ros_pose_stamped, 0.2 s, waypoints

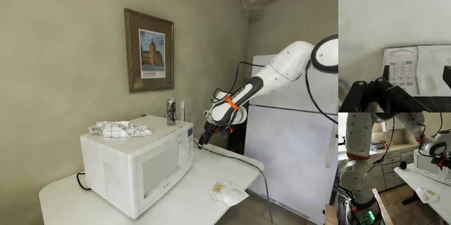R 669 -73 198, 34 4 -94, -14 99 -1, 80. Camera 188 700 608, 68 -70 -23, -72 -70 -1
pose: {position: {x: 0.6693, y: -0.0734, z: 0.1981}, orientation: {x: -0.070, y: 0.982, z: 0.007, w: 0.176}}
gripper: {position: 0.0803}

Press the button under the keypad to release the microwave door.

pose: {position: {x: 0.6933, y: -0.0779, z: 0.1607}, orientation: {x: -0.086, y: 0.975, z: 0.017, w: 0.204}}
gripper: {position: 0.0806}
